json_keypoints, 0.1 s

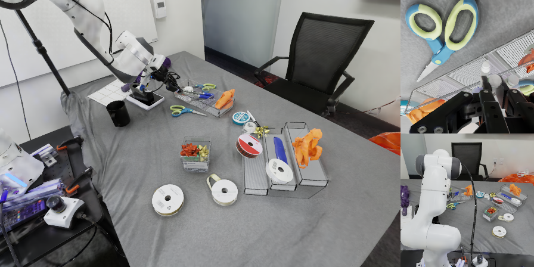R 696 72 81, 51 -26 -82, 48 88 2, 13. Camera 301 -730 599, 38 63 -68, 81 -58 -8
{"arm": {"points": [635.3, 103.7, 179.4, 688.1, 57.8, 80.5, 704.2, 87.1, 81.1]}}

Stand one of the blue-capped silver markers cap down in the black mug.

{"arm": {"points": [589.5, 118.4, 221.7, 642.9, 74.1, 123.3, 653.3, 91.2, 123.3]}}
